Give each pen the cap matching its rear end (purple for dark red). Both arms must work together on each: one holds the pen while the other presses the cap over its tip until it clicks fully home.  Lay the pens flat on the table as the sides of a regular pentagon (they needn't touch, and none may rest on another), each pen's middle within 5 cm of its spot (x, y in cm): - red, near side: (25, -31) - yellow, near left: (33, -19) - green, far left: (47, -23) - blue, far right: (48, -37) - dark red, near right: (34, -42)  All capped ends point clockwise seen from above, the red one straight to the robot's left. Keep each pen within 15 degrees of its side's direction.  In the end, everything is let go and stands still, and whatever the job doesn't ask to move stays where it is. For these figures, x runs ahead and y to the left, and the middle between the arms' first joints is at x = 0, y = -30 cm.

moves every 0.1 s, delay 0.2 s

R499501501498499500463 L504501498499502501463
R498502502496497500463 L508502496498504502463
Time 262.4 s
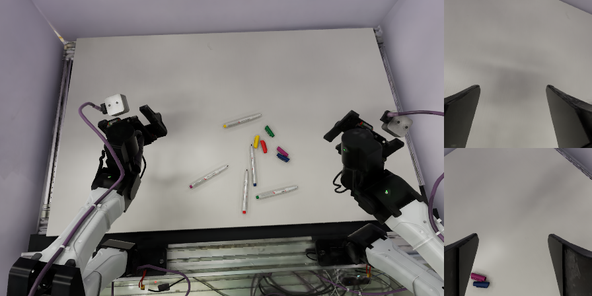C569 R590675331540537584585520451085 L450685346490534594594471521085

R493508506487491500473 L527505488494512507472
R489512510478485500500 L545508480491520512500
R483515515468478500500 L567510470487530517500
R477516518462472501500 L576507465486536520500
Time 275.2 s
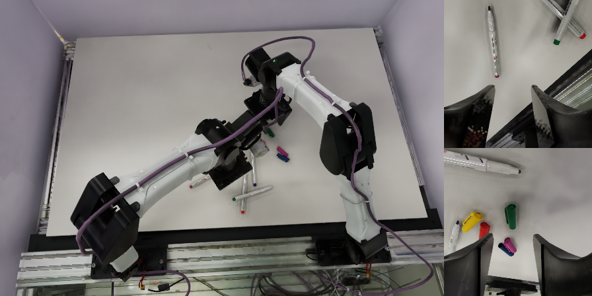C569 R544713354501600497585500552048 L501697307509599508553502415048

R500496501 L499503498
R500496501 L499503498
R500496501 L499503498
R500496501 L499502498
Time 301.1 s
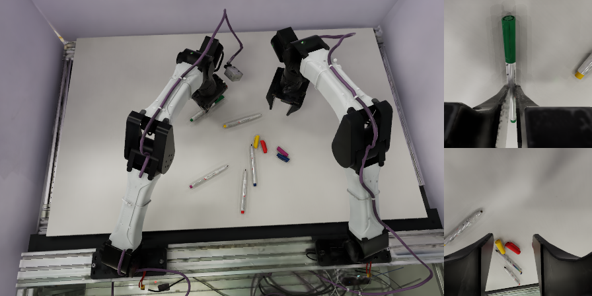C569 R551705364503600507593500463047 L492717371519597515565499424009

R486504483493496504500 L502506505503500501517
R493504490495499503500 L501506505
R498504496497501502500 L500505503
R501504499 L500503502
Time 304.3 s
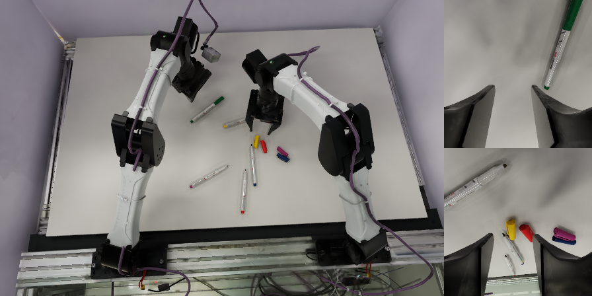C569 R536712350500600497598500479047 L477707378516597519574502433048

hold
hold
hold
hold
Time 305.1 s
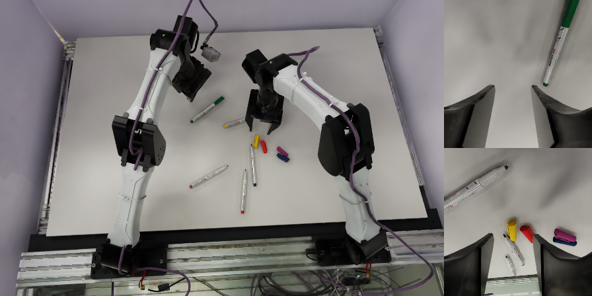C569 R535713351499600498598500479047 L477706378515597519574501433048

hold
hold
R498506500500501500488
R497513501500501499488
R496517501500501500491
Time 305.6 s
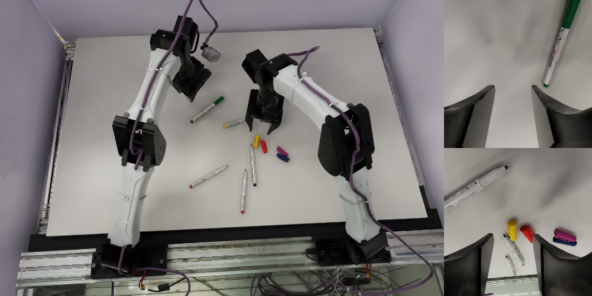C569 R535713351499600498598500479046 L477706378515597519574501433048

R497520502
R497520501
R498519500
R497514499
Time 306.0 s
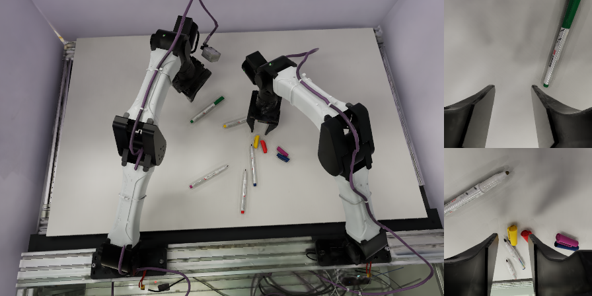C569 R535715351499600499598501479036 L477706378515597519574501433048

R497510497
R495507491
R493506484
R491504481
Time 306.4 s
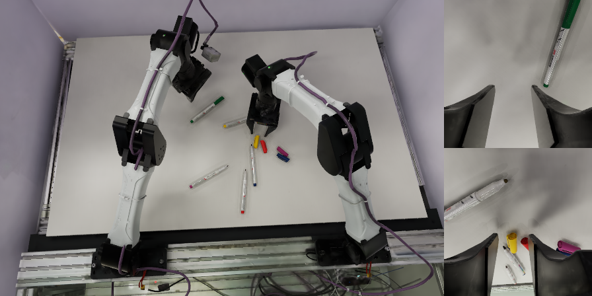C569 R535719351499600498598500479036 L477706378515597519574501433048

R489498483
R490499486
R492499491
R495499496
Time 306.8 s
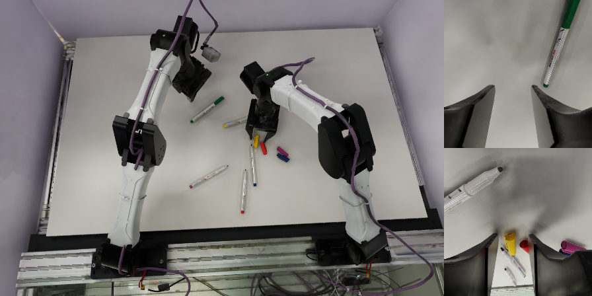C569 R534720347500600498598500478036 L477706378515597518574501433048

R496499496
R497499496
R497499496
R497499496
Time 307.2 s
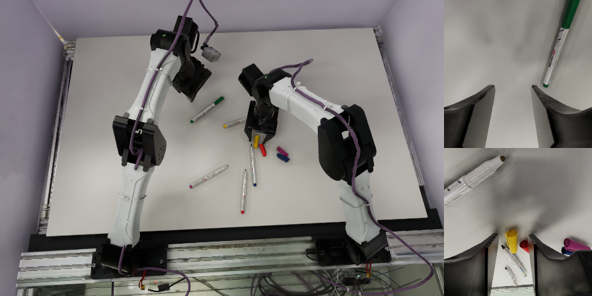C569 R534720346500600498598500478036 L477706378515597518574501433048

R498499497
R499499499
hold
hold
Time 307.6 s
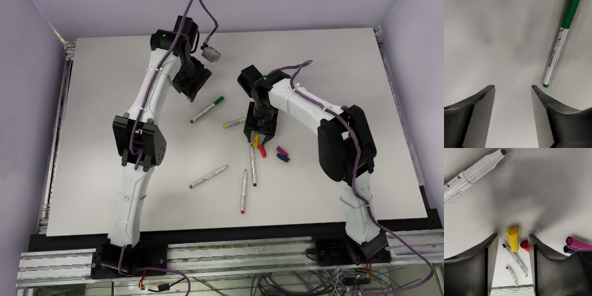C569 R533720345500600498597500478036 L477706378515597518574501433048

hold
R500499501501500500464
R500499501501500500464
R500499502501500500476
R500499502501501500487
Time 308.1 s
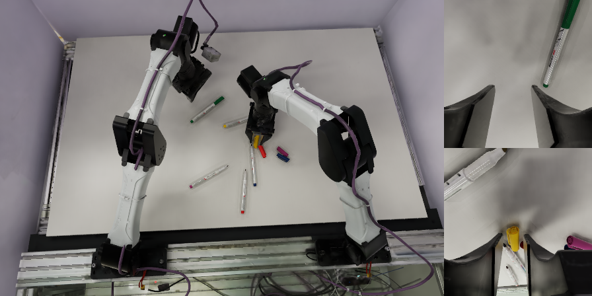C569 R533720344500600498598499478019 L477706378515597518574501433048

R500499502501501500487
R499499502501501500487
R499499502
R499499502
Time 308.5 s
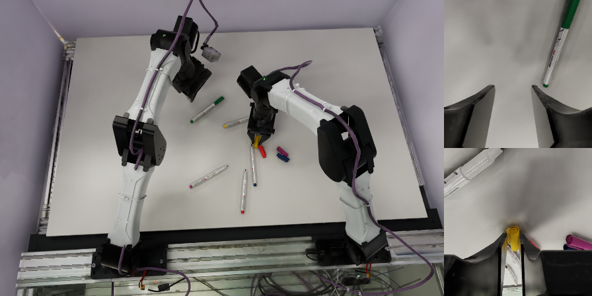C569 R533720344500600498598499478013 L477706378515597518574501433048

R499499502
R499499502
hold
hold
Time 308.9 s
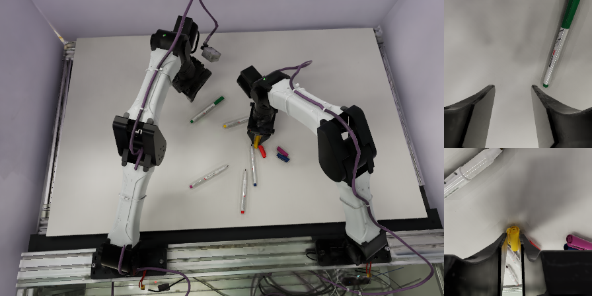C569 R533720344500600498597499477013 L477706378515597518574501433048

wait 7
R500496501
R500492501
R500478501
R500464501
R500455501501500502490 L500499500
R502452495501501504490 L501499499
R503456488504504513490 L512500495502504498500
R502461483507507522490 L523500490502508496500
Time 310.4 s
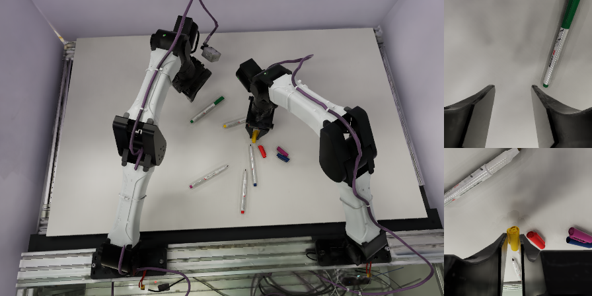C569 R531712347497600502597503477013 L477706378516597519574501433048

R500466480512511533490 L548498480505516493500
R494466487517514542490 L571485481511522488500
R487466497522516549490 L587480478515527484500
R481463503525516552490 L595478478516529481500
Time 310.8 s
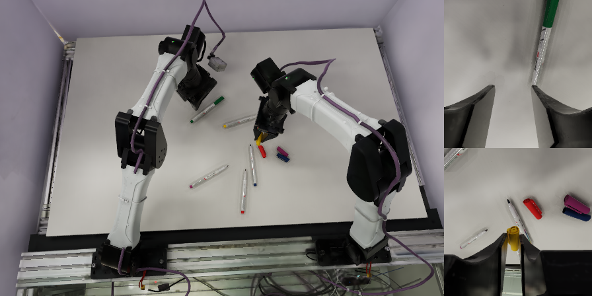C569 R535702337477597510592525471013 L486712370519597512567497426048

R477461506525515552490 L587483480515528481500
R477459508525513550490 L577488483513525483500
R480462511521510541490 L554495491510518487500
R484466513517507532490 L535498497508512490500
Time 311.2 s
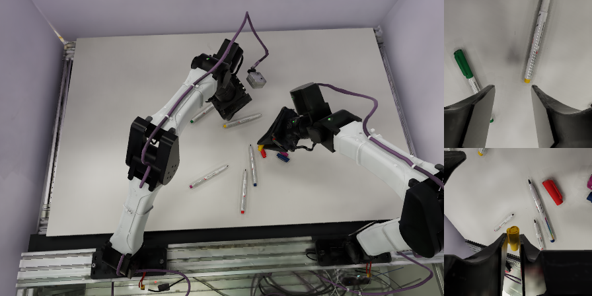C569 R534697333446578531570562465013 L511709363535593515545497411048

R488471514512503521490 L517501503506506493500
R492479512509501513490 L505505505504503495500
R496486508505500508490 L502503505503502496500
R499493504503499505490 L501500505503501497500
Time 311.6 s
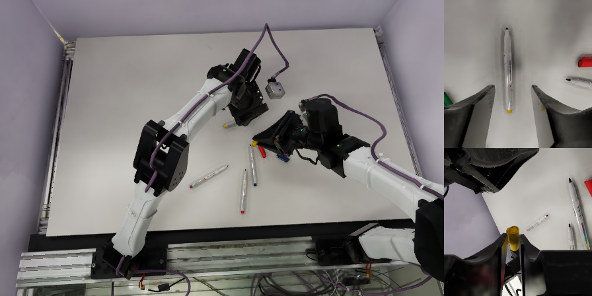C569 R529690334430555545546583469013 L523711360543589515533499406048

R501497502502499504490 L501497505503501497500
R501498501502499503490 L499497504502500498500
L499498503
L498498502
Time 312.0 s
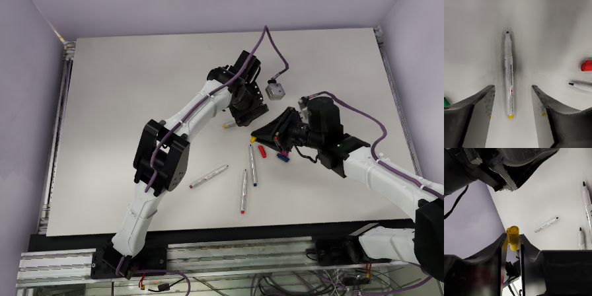C569 R528688335428552547543586471013 L523712361545588515532500405048

L498498502
L498497502
L498495502
R501502500 L499493503
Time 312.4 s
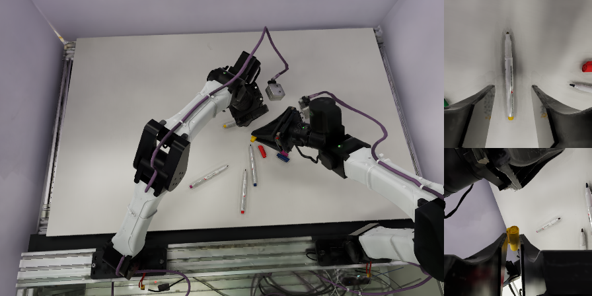C569 R528688335427550546541587472013 L523713360545588515532500405048

L499492503
L499493503
L500495502
hold
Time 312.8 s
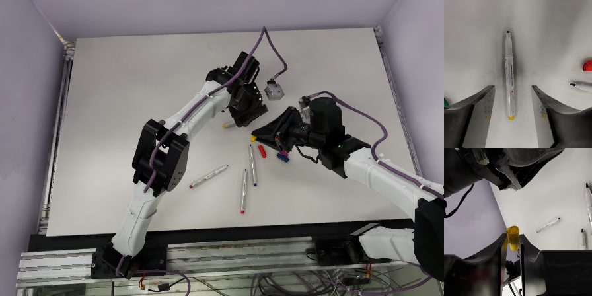C569 R528688335427550547541587472013 L523712361545588516532500405048

hold
hold
L500507501500500500488
L501514503500500500488
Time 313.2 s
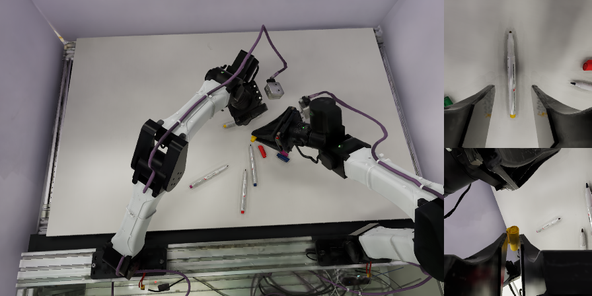C569 R528688335427550547541587472013 L523711361546587516532501405048

L500520503500500500491
L499526502
L498528500
L498526500
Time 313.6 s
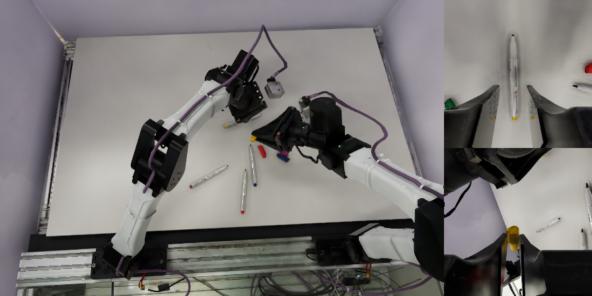C569 R528688335427550547541587472013 L523713362547587518532502405036

L499521500
L499520499
L498520497497499502500
L498520497497499502500
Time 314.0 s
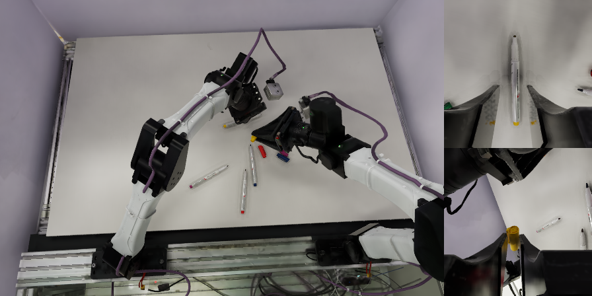C569 R528688335427550547541587472013 L524714363547586519532503405036

L497521496497499502500
L497520496497500502500
L497518496497500502500
L498514498
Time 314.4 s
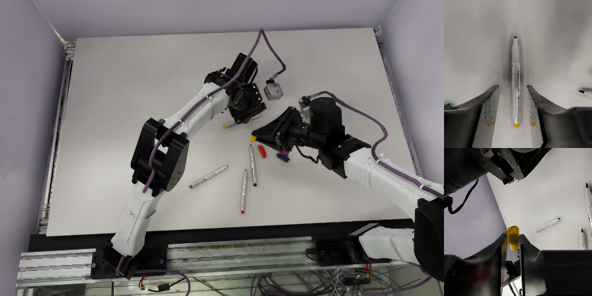C569 R528688335427550546541587472013 L523715363547586519532503405036

L499512499
L499512498
L499508498
L499503500
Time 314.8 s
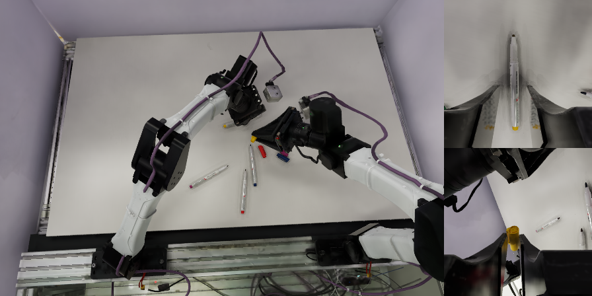C569 R528688335427550546542586472013 L523718362546587517532502405036

hold
hold
L500499500500500500464
L500499500500500500464
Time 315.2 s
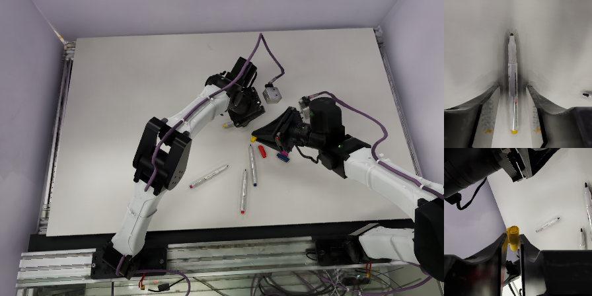C569 R528688335427550546542586472013 L523719362546587517532501405036

L500499500500500500475
L500499500500500500492
L500499500500500500492
L500499500500500500492
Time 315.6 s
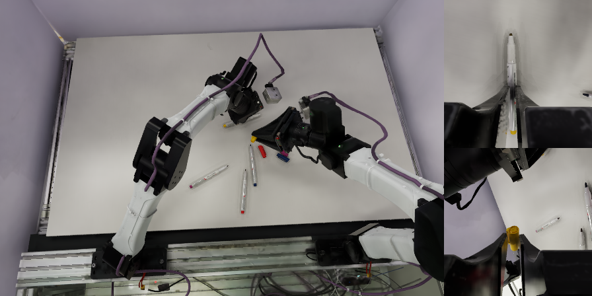C569 R528688335427550546542586472013 L523719362546587517532501405009

L500496500
L500492500
L500478500
L500464500
L499455497500498499492
L497452492499497499492
L489458469494490497492
L484454452492484493492
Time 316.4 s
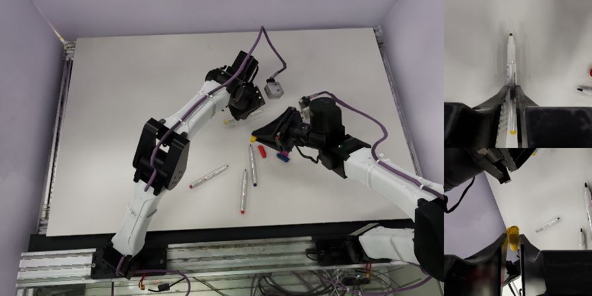C569 R528688335427550546542586472013 L523714363546587517532501405009

L479445433490476488492
R499500500 L483437428492471483492
R495500497500497500490 L488438428492468480492
R491500495500495500490 L491444426491466479492
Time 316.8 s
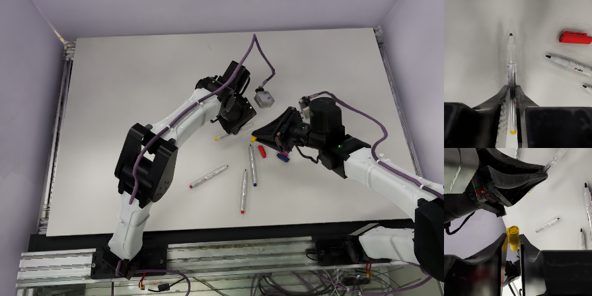C569 R528688335427550546542586472013 L515710346544589511546488412009

R484500491500491500490 L492452423489466479492
R479498488500488500490 L490456421487465480492
R476495484500488501490 L491459430488467481492
R476490484501489502490 L493462439489469482492
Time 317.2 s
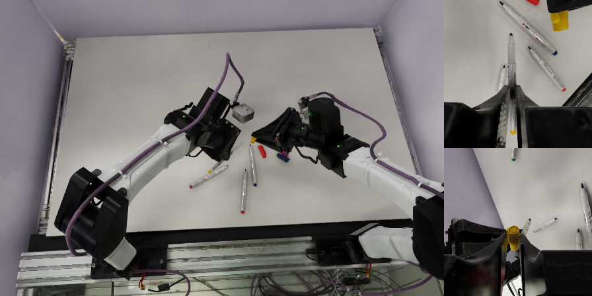C569 R528690335427552545544585472013 L508697320551584517568472432009

R480488484502493503490 L499471464492476486492
R482488484502495503490 L503482484494482491492
R485488486502496503490 L507490503497488495492
R489488489502498503490 L508496510499493498492
